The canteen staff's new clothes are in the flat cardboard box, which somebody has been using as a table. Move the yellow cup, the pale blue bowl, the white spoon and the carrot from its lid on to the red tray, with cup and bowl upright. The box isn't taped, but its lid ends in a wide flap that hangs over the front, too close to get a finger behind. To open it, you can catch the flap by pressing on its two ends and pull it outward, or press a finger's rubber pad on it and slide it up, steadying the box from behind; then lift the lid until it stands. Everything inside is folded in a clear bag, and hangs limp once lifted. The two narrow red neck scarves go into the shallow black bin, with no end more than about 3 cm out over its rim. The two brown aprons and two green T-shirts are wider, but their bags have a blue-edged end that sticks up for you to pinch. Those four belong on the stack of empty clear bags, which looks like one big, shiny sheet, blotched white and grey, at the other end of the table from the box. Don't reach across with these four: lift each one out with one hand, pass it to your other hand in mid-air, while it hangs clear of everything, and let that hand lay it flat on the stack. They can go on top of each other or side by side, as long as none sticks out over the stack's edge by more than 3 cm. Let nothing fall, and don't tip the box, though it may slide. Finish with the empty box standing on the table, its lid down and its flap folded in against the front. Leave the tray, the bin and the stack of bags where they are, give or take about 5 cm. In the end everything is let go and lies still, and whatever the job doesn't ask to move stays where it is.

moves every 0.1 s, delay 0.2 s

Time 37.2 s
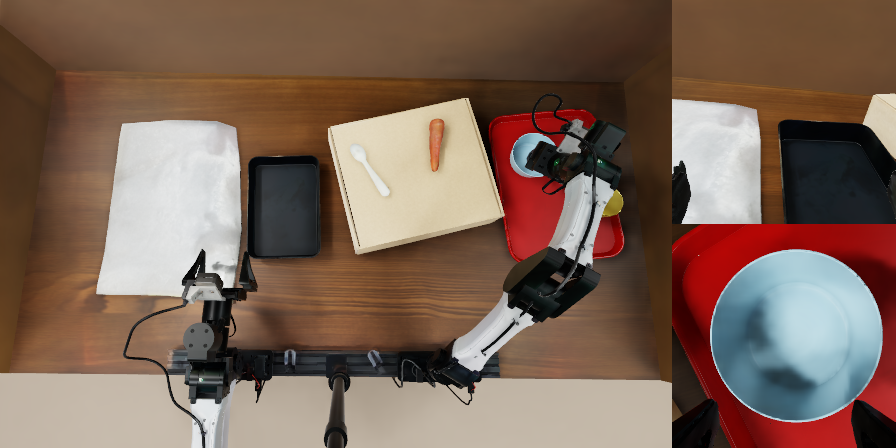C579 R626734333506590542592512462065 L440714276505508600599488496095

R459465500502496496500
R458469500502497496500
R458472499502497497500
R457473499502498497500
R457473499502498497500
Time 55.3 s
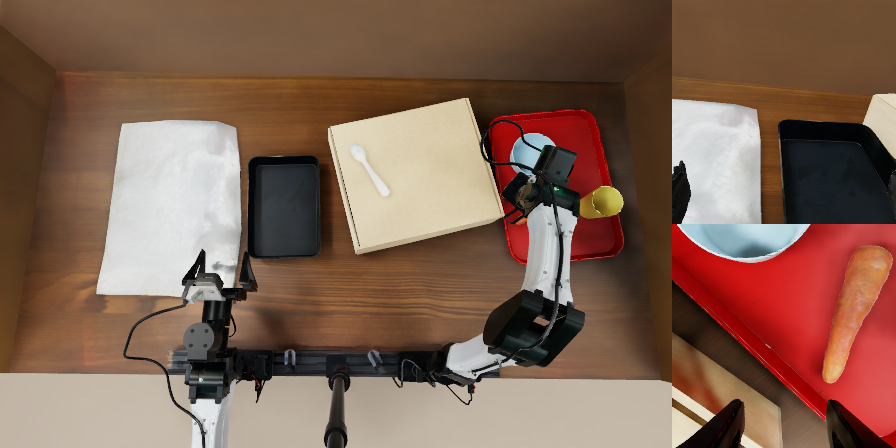C579 R610729309527593524576494436041 L440714275505508600599488496095

R456482512499478501500
R455485511499478501500
R454486511499478502500
R453488510499478502500
R453490511499478502500
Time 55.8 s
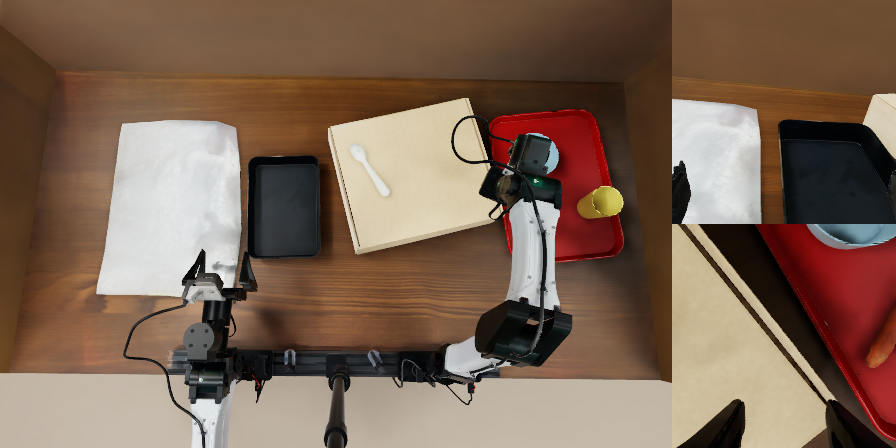C579 R594723312520594526590493458040 L440714275505508600599488496095

R453492510499478502500
R453494509498478502500
R452496509497478502500
R452499509497478502500
R452503510496478502500
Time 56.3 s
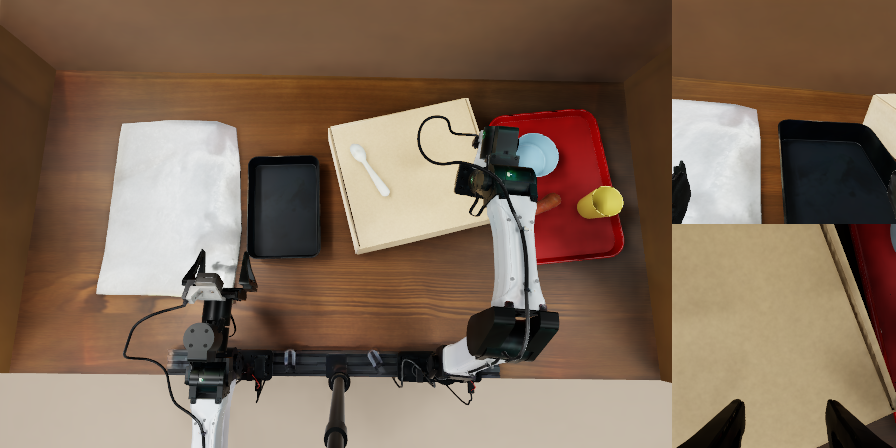C579 R577718315512595528598493482040 L440714275505508600599488496095

R452508509494478502500
R452511509493478502500
R451511509493479502500
R451511509493479502500
R451510509494478502500
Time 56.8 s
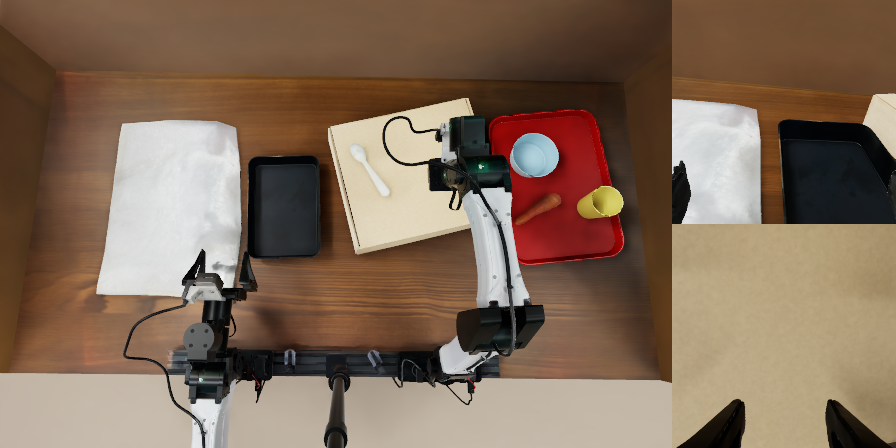C579 R560713318504596529600493507040 L440714275505508600599488496095

R451511508494478502500
R450511507494478502500
R464513506494484502500
R467513506494485502500
R469514505494486501500
